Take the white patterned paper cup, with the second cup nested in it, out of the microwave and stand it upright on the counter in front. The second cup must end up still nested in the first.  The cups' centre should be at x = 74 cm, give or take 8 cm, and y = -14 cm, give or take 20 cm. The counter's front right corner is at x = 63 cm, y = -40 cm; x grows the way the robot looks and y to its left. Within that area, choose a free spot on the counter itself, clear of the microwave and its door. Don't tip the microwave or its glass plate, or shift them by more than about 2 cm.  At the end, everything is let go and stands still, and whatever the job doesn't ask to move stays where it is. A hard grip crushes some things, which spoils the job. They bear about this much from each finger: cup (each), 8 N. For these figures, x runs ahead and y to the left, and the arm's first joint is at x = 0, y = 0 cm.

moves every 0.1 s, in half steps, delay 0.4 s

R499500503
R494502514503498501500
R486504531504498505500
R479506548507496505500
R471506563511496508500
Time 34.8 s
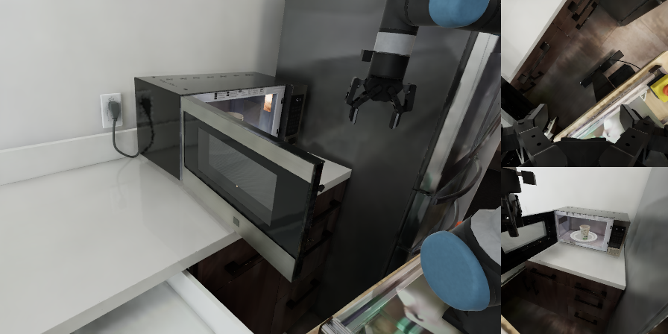C525 R576549423500600498600500490085

R464510577513492509500
R457512590516492510500
R451516601517490512500
R445516611520490513500
R442520619522486514500
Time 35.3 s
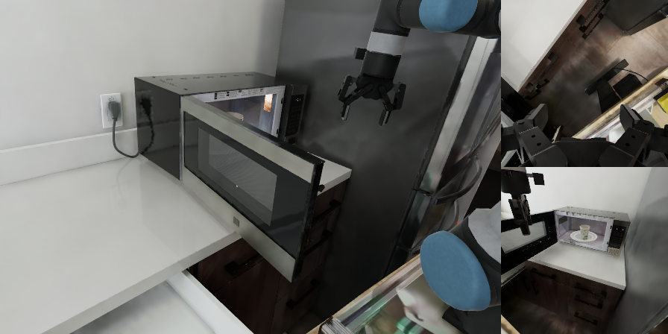C525 R573549430497600503600503492085

R436522624524486513500
R435526627525484515500
R429528630525484515500
R429532630528484516500
R428536628529484515500
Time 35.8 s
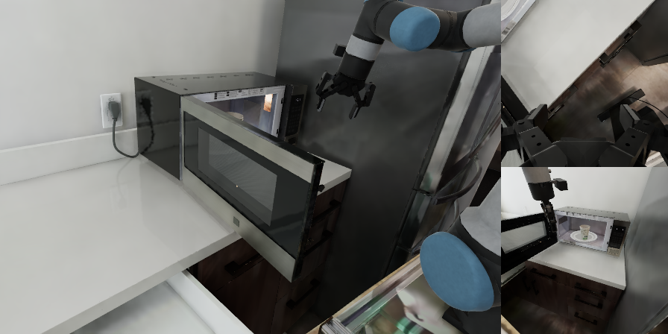C525 R561552456486597519599514502085

R429540623531482514500
R428542617533480513500
R427546611533480513500
R429548601533480513500
R431552591533480513500
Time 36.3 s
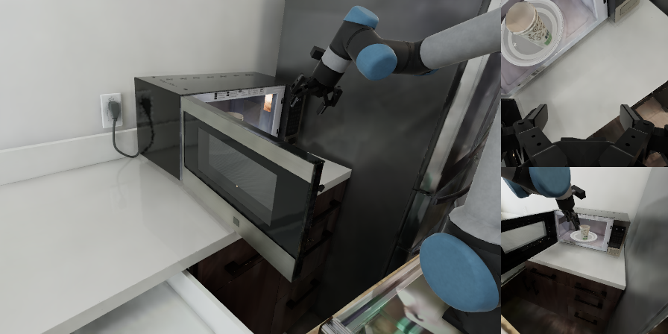C525 R547557483473589535596523516085

R436554580535480512500
R440558569534480510500
R443558556534482510500
R447560546533482509500
R450560535533482509500
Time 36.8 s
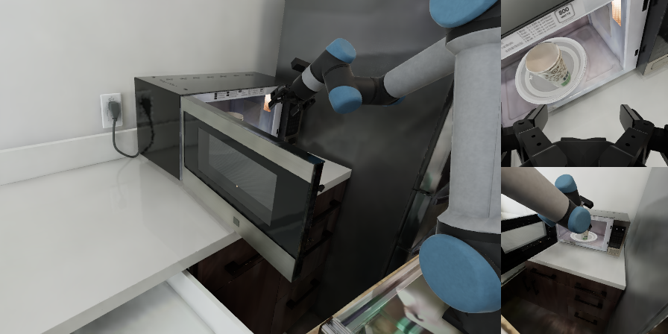C525 R530567509456572554589525539085

R456562524531482505500
R460560513529484506500
R465560506527486505500
R469556500527486505500
R473554495524488504500
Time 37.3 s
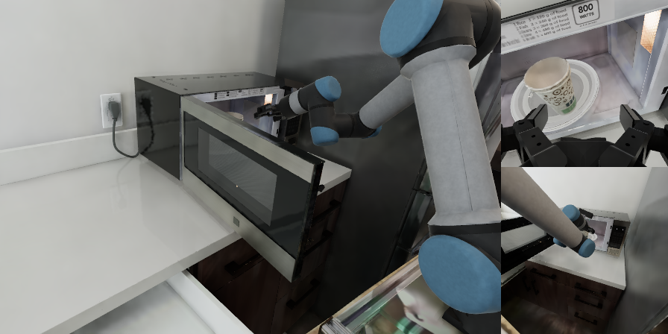C525 R519578521443552564580518557085

R477550489521488503500
R482546486519490502500
R486542485516492501500
R489536486512494503500
R490528489507496501500
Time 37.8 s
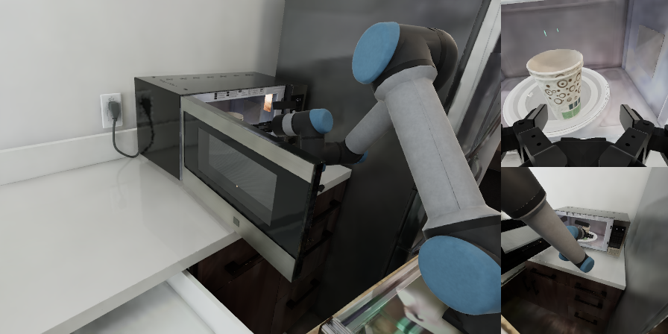C525 R512589523435535567573507568085

R494520492504496500500
R496514495
R496510497
R499508498
R499508498
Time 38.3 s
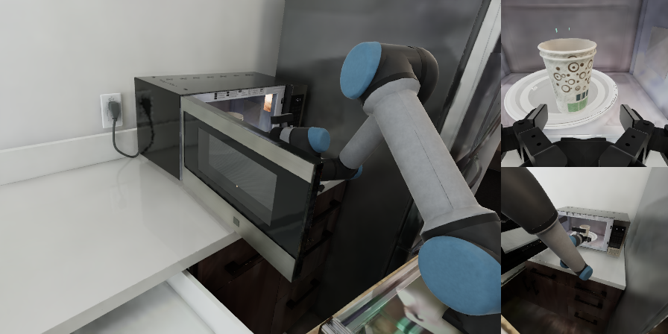C525 R509595520431526567570501572085

R499510498
R499508498
R499506498
hold
hold
R490502503
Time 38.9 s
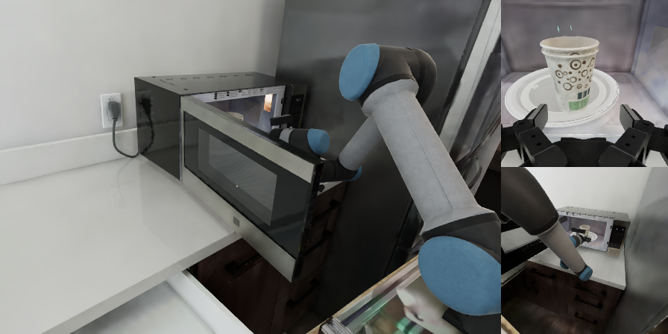C525 R509596520430526567569500572085

R478502506
R469500510
R469500510
R470500512
R470500512
R469500515
R471498514
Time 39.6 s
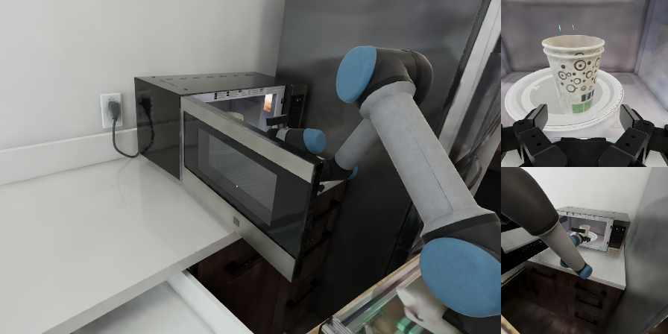C525 R505596521430526567569500572085

R472500516
R472500516
R474500519
R474500519
R476500523
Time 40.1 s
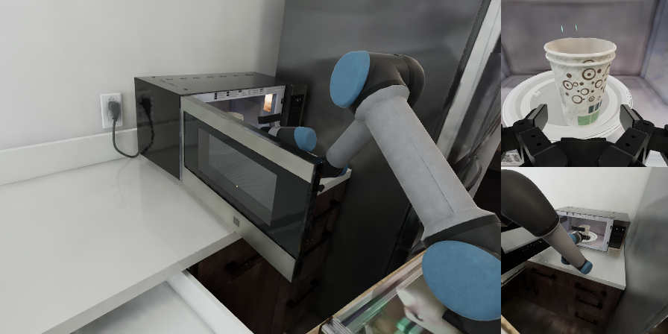C525 R499596524430526567569500572085

R476502523
R476500525
R477502522
R477500522
R477502522
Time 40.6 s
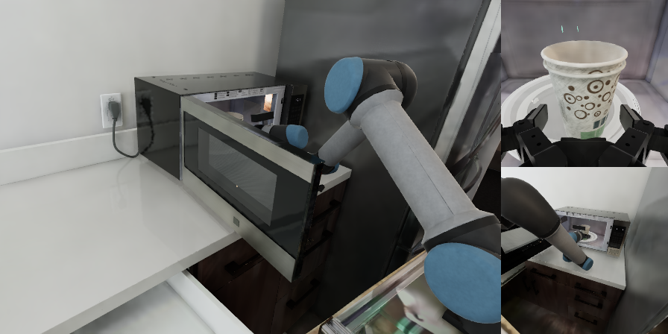C525 R493597528430526567569500572085

R485498516500500500490
R493496508500500500490
R498488501500500500492
R500478500
R500464500
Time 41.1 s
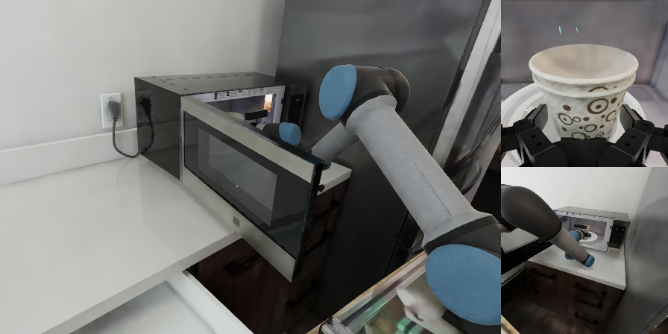C525 R488597532430526567569500572085

R501454502
R505446497
R512444492
R526444476
R539446466
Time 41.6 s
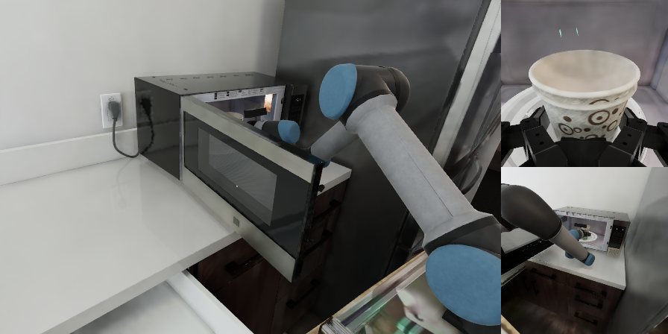C525 R487594533430527566569500573076

R546446458
R545448460
R536454469
R529462477
R516474488
